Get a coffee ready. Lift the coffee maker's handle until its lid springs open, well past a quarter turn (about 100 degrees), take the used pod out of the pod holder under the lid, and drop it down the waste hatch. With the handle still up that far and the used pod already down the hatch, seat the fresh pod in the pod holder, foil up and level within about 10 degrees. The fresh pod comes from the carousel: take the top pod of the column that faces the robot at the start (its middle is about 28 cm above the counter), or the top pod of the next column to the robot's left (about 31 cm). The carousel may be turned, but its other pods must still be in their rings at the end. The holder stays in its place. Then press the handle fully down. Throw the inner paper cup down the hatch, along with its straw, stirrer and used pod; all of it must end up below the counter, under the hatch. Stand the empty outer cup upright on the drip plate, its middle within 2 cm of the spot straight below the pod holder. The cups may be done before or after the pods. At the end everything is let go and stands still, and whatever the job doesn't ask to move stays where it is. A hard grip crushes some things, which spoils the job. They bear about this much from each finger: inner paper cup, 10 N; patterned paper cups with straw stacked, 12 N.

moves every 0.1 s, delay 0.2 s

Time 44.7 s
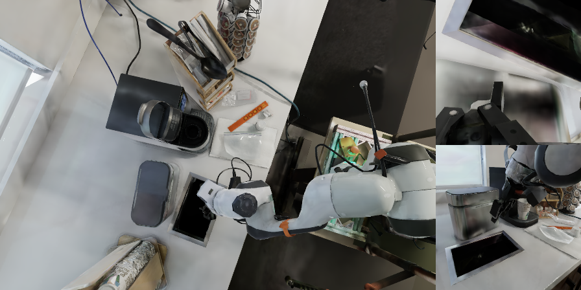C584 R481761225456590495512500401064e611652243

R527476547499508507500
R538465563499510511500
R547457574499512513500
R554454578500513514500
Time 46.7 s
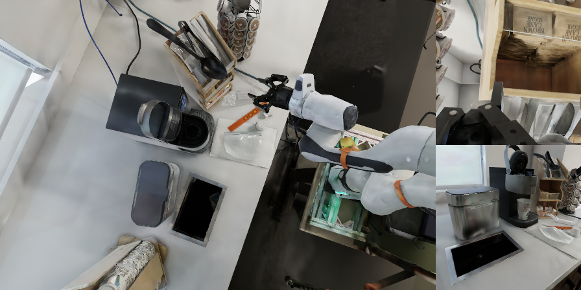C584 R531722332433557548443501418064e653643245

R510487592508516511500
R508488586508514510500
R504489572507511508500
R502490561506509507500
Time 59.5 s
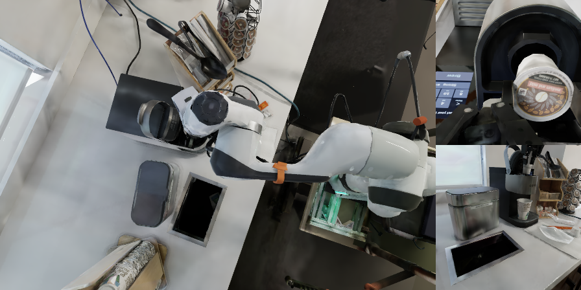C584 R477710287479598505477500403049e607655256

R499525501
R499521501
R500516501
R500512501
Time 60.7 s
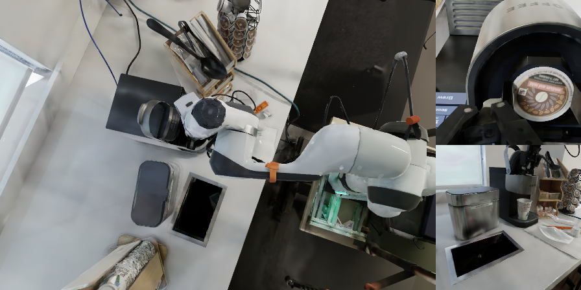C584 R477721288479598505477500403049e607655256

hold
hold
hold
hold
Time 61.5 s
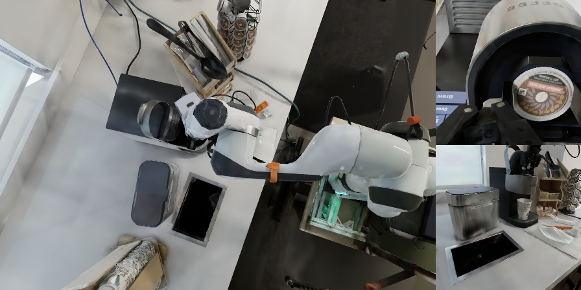C584 R476721288478597505477500403049e608655256

R501501500500500499509
R502500500
R502499500
R502499500
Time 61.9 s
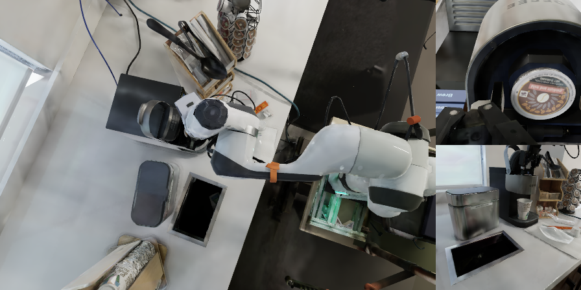C584 R476721288477597505477500403064e608655256

R502499500
R502499500
R502499500
R502499500
R502492499
R503484499
R505467499501500502500
R507454499501500505500
R511449498502500509500
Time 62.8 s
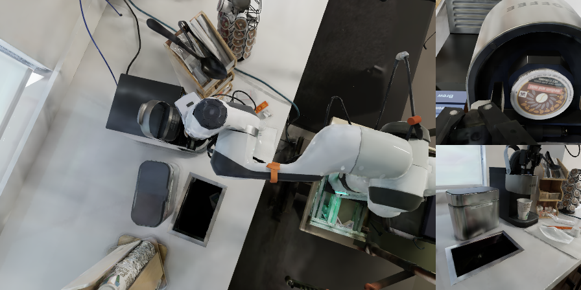C584 R477720288478597505477500403064e608655256

R514450497503500512500
R514463496503500511500
R512477497502500510500
R508491498502500507500
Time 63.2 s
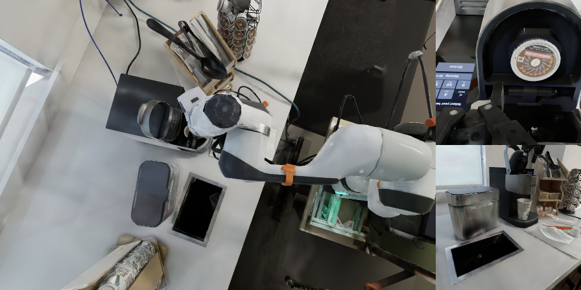C584 R478705287471595507477500403064e613652255

R505500499501500505500
R502504499501500503500
R501504499
R500502499
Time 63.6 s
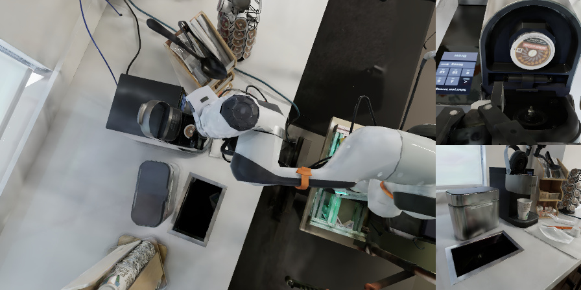C584 R480700287466594508477500403064e619649253

hold
hold
hold
hold
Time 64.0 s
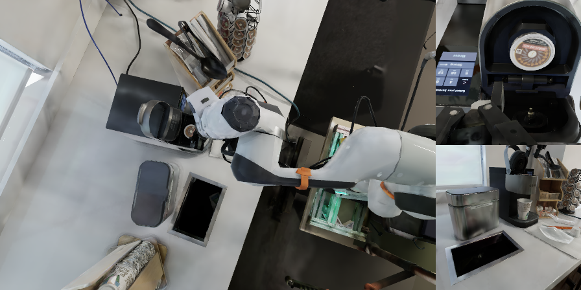C584 R480701287465593508477500403064e620649253

hold
hold
hold
hold
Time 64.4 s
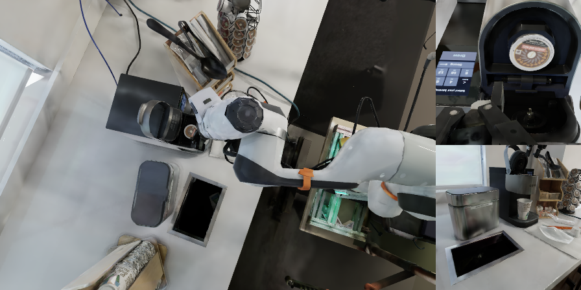C584 R481701286464593509477500403064e621648253

hold
R493488502501500505460
R487476504502500509460
R478457506504500516460
R472442507505500521460
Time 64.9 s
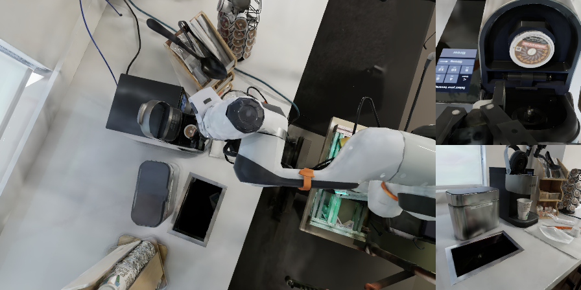C584 R479700287461592509477500403056e621648253

R461440509505500524460
R453443510505500524467
R441459513505500521477
R430472516504500518487
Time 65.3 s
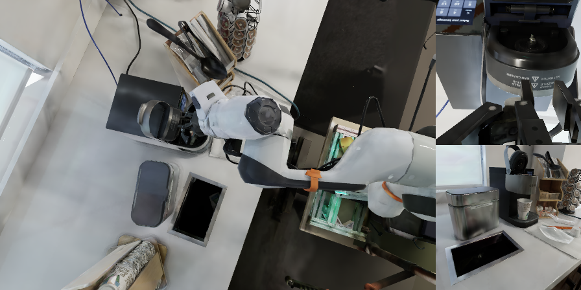C584 R471684289442580514477500403018e622648252

R420485518503500515500
R412493520503500513500
R418508519501500507500
R425519518
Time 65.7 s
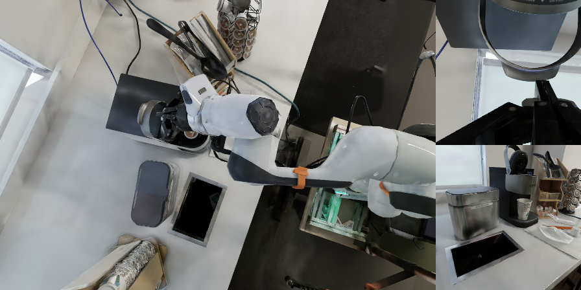C584 R455674293428567517477500403000e615651254

R443527514499500498500
R459531511498500494500
R473528507498500493500
R482522505498500493500
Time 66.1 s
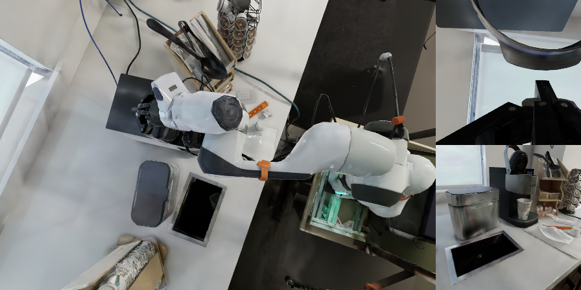C584 R438680297426565518477500403000e599661258

R488515504498500494500
R492511504498500495500
R494508504499500496500
R496506504499500497500
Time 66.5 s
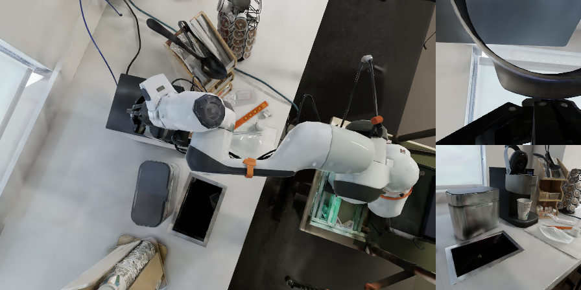C584 R433687297429568517477500403000e592668259

R497505504499500497500
R498505504499500497500
R498505503499500497500
R498505503
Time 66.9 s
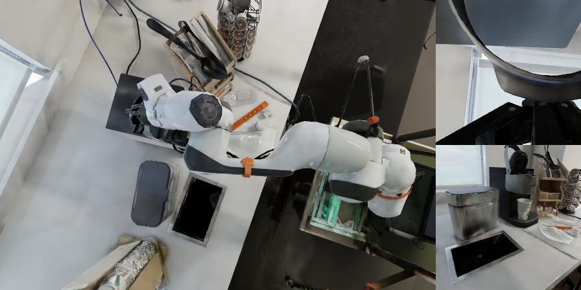C584 R432687297430569517477500403000e590670260

R498504503
R499503502
R500503501
R501502500
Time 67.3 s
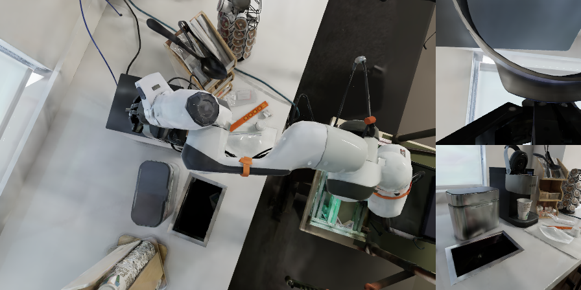C584 R432688298431570517477501403000e589671260

R502501500
R502501500
R502501500
R502501500
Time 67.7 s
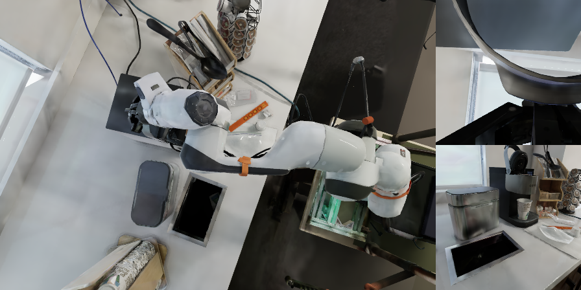C584 R431688298431571517477500403000e588672260

R502501500
R502501500
R502501500
R502501500
R504506500
R505511499
R508513499
R510514498
R515514497
R520514496
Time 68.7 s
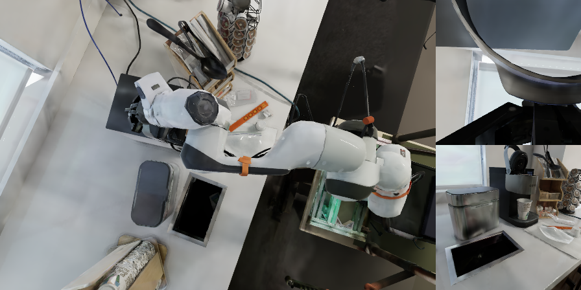C584 R431688298430570516477500403000e589671260

R527512494
R533511493499500496500
R540510491499500496500
R545509490499500496500
